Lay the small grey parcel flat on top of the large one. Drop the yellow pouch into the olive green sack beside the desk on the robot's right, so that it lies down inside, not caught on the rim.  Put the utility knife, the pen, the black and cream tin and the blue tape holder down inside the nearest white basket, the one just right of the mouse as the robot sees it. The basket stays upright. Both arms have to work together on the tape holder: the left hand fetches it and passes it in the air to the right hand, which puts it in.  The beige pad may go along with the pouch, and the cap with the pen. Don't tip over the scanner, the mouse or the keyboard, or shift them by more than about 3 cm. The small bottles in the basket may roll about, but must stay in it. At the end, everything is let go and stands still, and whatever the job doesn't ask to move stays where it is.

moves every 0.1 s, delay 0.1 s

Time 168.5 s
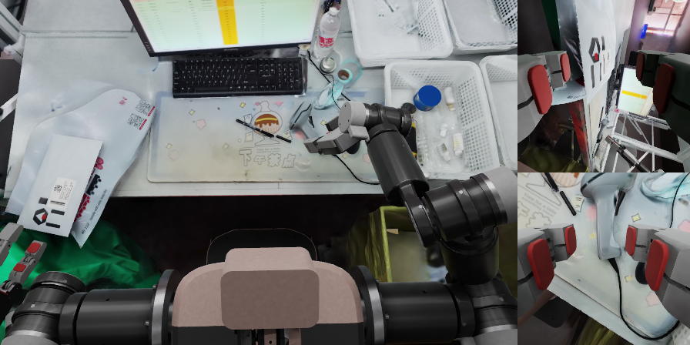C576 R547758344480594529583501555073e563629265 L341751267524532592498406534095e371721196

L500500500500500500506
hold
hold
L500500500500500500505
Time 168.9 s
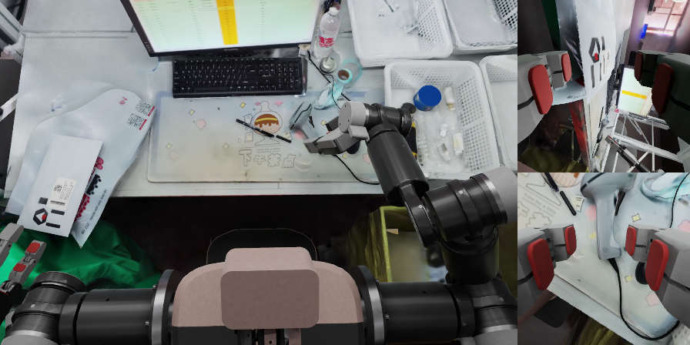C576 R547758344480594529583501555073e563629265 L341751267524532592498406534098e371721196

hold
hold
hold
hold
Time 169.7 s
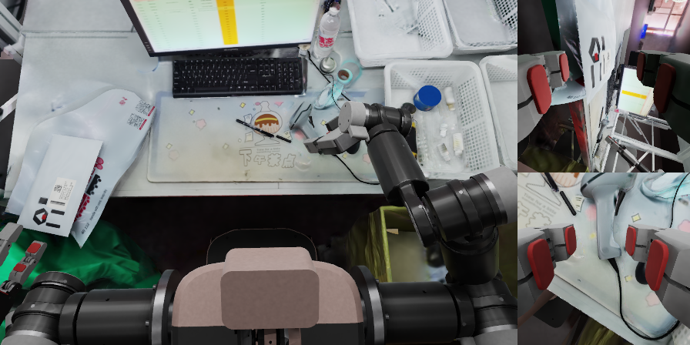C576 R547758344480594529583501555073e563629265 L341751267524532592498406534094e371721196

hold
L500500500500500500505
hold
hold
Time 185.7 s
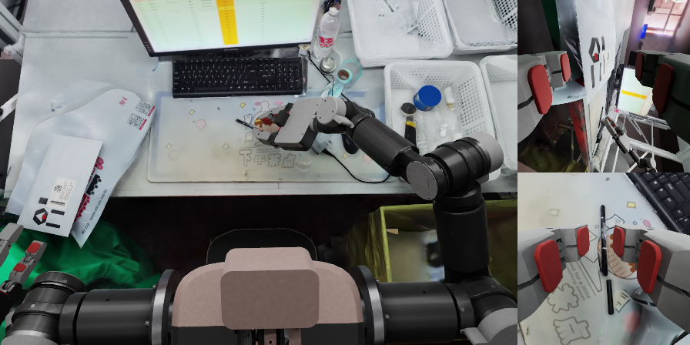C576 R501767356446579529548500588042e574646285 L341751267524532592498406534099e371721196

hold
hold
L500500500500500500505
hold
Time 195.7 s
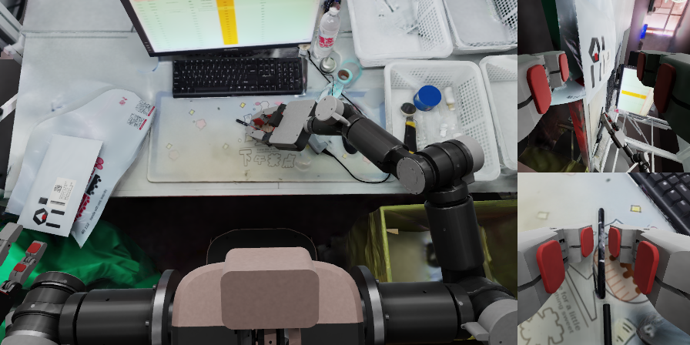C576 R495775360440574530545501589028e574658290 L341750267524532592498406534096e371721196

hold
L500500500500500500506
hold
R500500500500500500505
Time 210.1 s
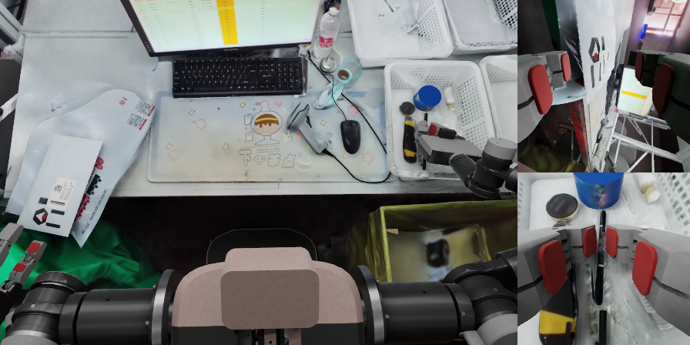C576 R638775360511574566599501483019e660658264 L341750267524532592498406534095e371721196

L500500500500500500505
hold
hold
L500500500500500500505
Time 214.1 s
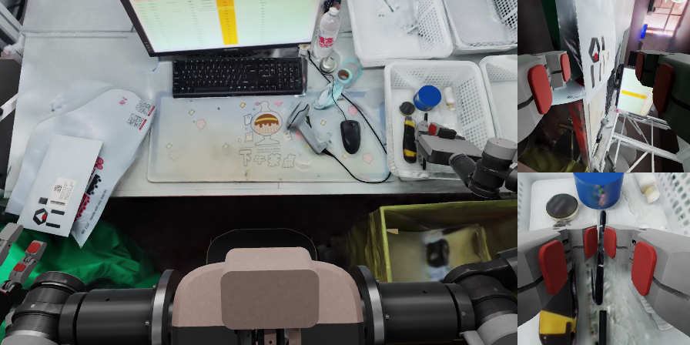C576 R638775360511574566599501483018e660658264 L341750267524532592498406534093e371721196

L500500500500500500506
hold
hold
L500500500500500500506
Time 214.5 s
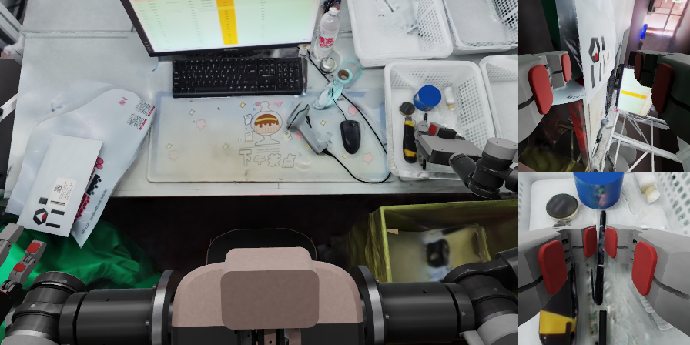C576 R638775360511574566599501483018e660658264 L341750267524532592498406534099e371721196

hold
hold
L500500500500500500506
hold
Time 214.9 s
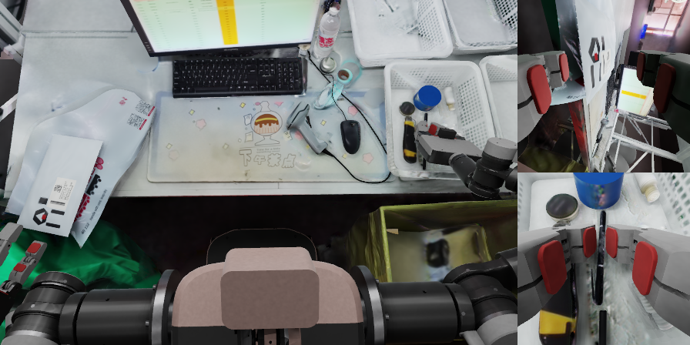C576 R638775360511574566599501483019e660658264 L341750267524532592498406534095e371721196

hold
L500500500500500500505
R500482499499499500505
R500464499
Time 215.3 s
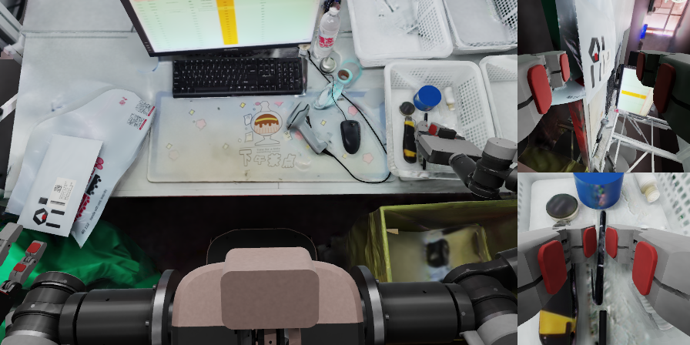C576 R639773359511575565599499484023e661655262 L341750267524532592498406534093e371721196

R501459496498498501527e509481473
R500458494496496501529e508477470
R498458494495496502536
R501459495495495501527
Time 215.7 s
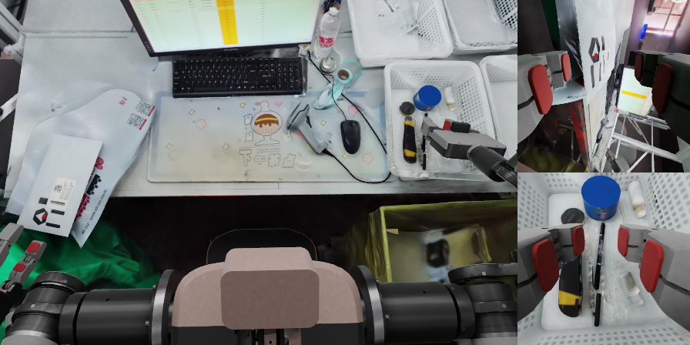C576 R638754355505580560600500492072e663645251 L341750267524532592498406534097e371721196

R502464494495497502533
R501466494496497502524
R500480497498498501507
R499495500 L500500500500500500505
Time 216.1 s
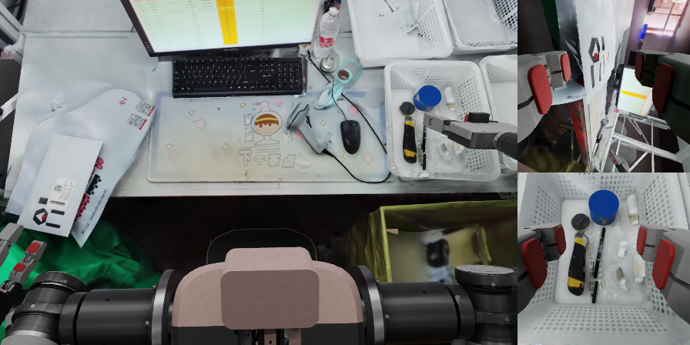C576 R639742354502583556600500496099e663640246 L341750267524532592498406534099e371721196

hold
hold
L500500500500500500506
hold
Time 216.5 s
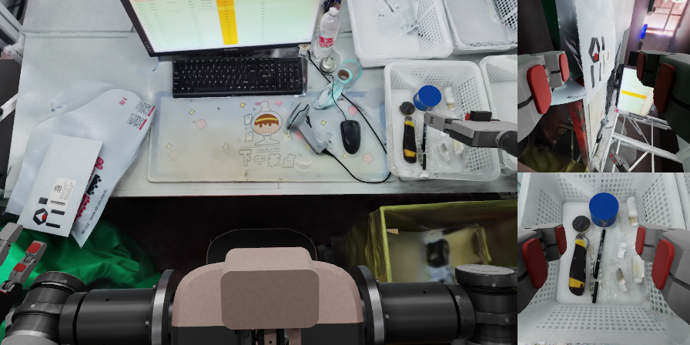C576 R639743354502583556600500496099e663640245 L341750267524532592498406534096e371721196

hold
L500500500500500500506
hold
hold
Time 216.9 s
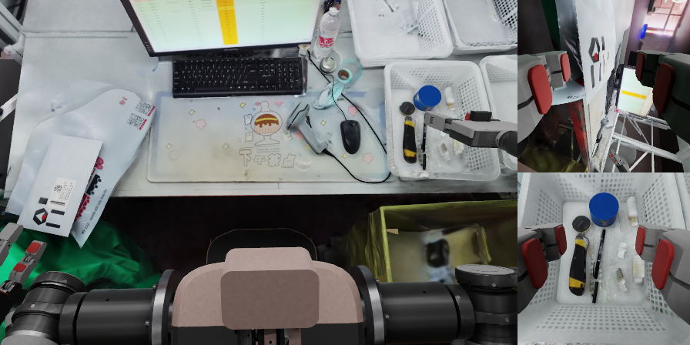C576 R639743354502583556600500496099e663640245 L341750267524532592498406534092e371721196

L500500500500500500507
hold
hold
L500500500500500500506
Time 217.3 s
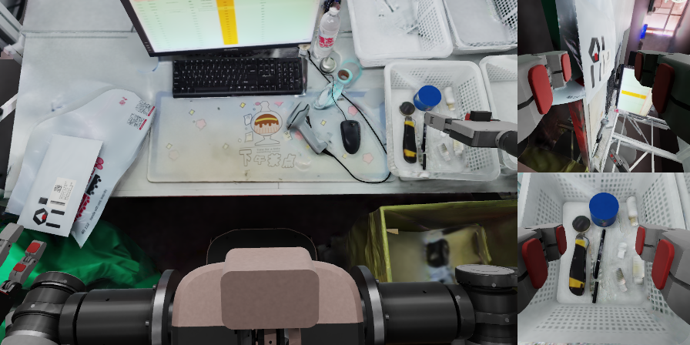C576 R639743354502583556600500496099e663640245 L341750267524532592498406534098e371721196

hold
hold
L500500500500500500505
hold
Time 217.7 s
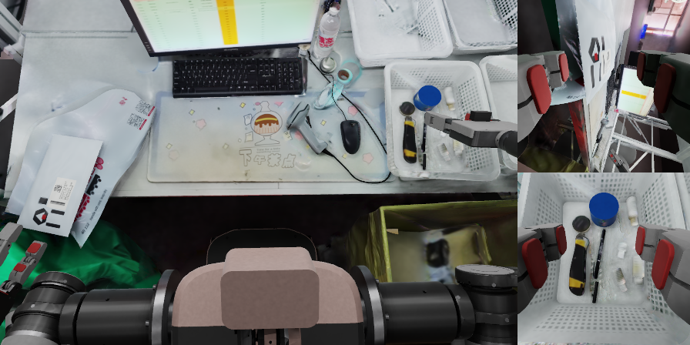C576 R639743354502583556600500496099e663640245 L341750267524532592498406534095e371721196

hold
L500500500500500500505
hold
hold
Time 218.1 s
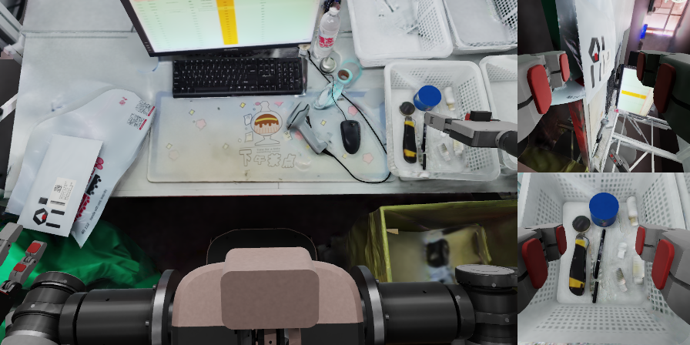C576 R639743354502583556600500496099e663640245 L341750267524532592498406534093e371721196

hold
hold
hold
hold
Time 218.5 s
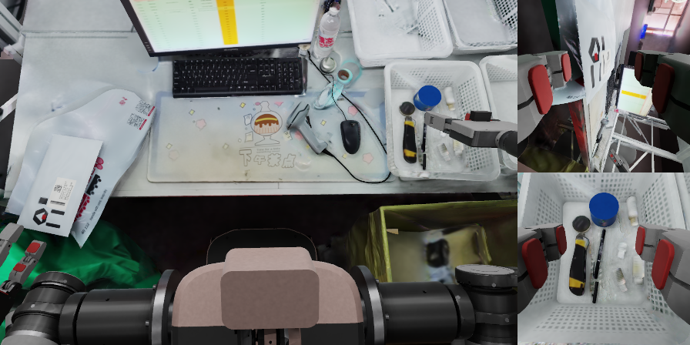C576 R639743354502583556600500496099e663640245 L341750267524532592498406534098e371721196

hold
hold
hold
hold
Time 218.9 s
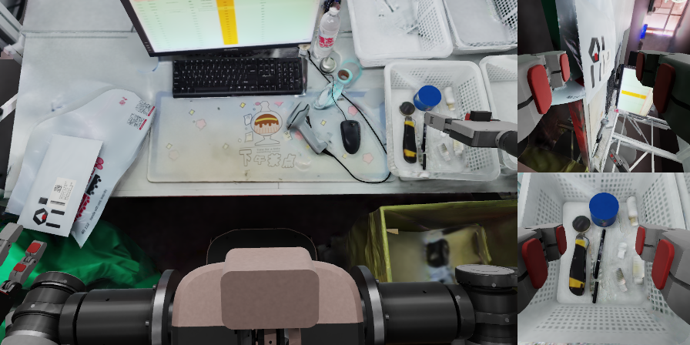C576 R639743354502583556600500496099e663640245 L341750267524532592498406534097e371721196

hold
hold
hold
hold
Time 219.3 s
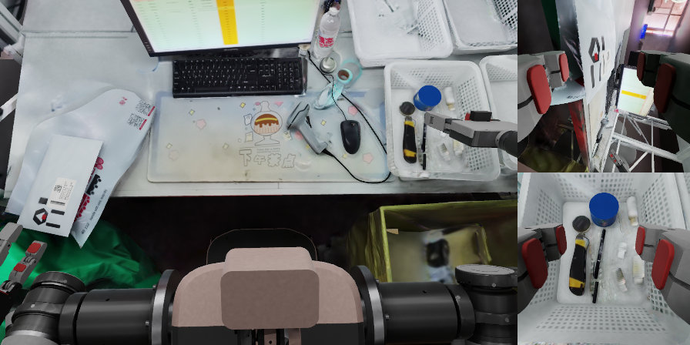C576 R639743354502583556600500496099e663640245 L341750267524532592498406534095e371721196

hold
L500500500500500500505
hold
hold
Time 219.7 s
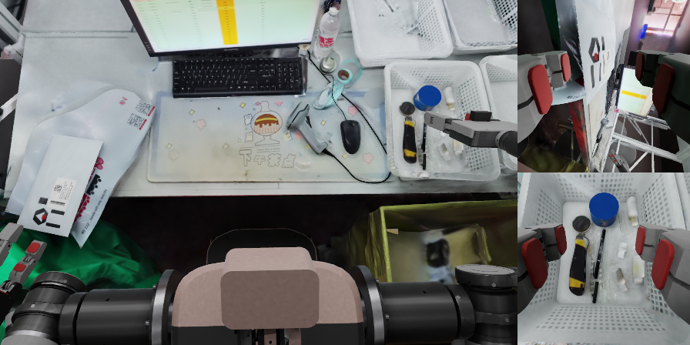C576 R639743354502583556600500496099e663640245 L341750267524532592498406534093e371721196

L500500500500500500506
hold
hold
L500500500500500500506
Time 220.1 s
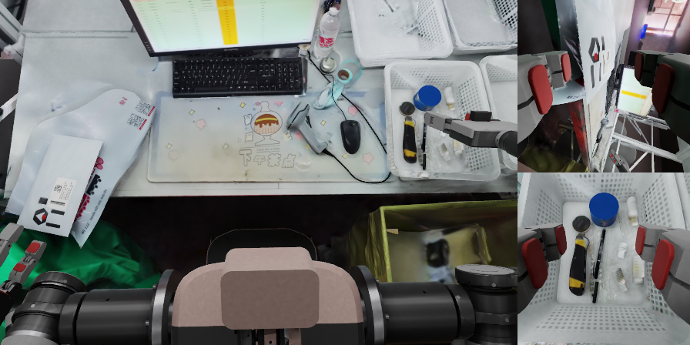C576 R639743354502583556600500496099e663640245 L341750267524532592498406534100e371721196

hold
hold
L500500500500500500506
hold
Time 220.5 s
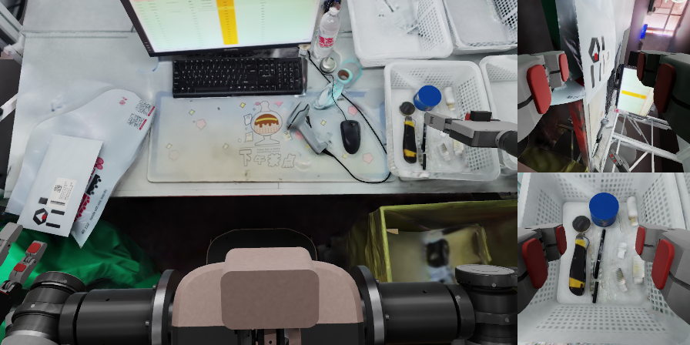C576 R639743354502583556600500496099e663640245 L341750267524532592498406534096e371721196

hold
L500500500500500500506
hold
hold
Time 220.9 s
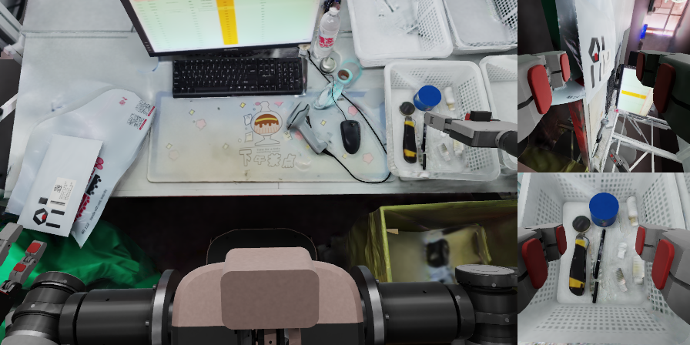C576 R639743354502583556600500496099e663640245 L341750267524532592498406534092e371721196

L500500500500500500506
hold
hold
hold
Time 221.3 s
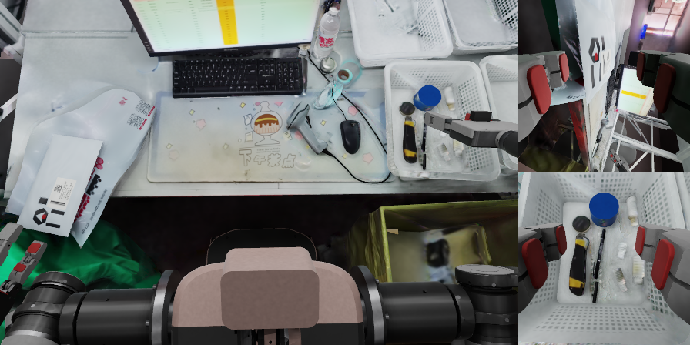C576 R639743354502583556600500496099e663640245 L341750267524532592498406534099e371721196

done
